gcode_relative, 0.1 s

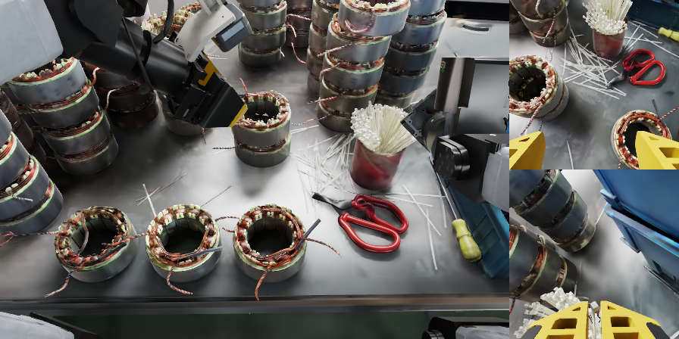R 344 -286 169, 83 -32 -47, -54 -68 -50, 4. L 297 36 259, 33 -68 -65, -90 -44 1, 58. Camera -93 -2 539, 67 1 -74, -1 -100 -2

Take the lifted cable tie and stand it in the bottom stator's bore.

T1 G91 G1 X-0.7 Y-2.8 Z13.4 A0.0 B0.0 C0.0 S0.0
T2 G91 G1 X0.0 Y0.0 Z0.0 A0.0 B0.0 C0.0 S57.7
